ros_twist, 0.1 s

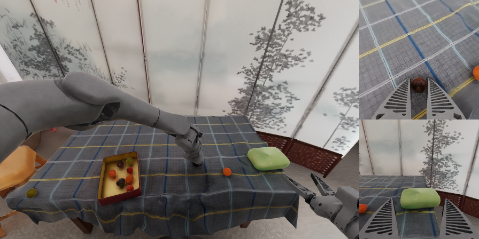R 405 -497 133, 97 0 -26, 0 -100 0, 119. L 568 -90 24, 37 -21 -91, -50 -87 0, 41. Base. Camera 48 23 675, 82 -3 -57, -2 -100 2

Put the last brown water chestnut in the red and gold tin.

right_twist: {linear: {x: 0.000, y: 0.000, z: 0.000}, angular: {x: 0.00, y: 0.00, z: 0.00}}
right_gripper: {position: 0.119}
left_twist: {linear: {x: -0.071, y: 0.021, z: 0.051}, angular: {x: 0.02, y: 0.03, z: -0.06}}
left_gripper: {position: 0.037}
cmd_vel: {linear: {x: 0.000, y: 0.000}, angular: {z: 0.00}}
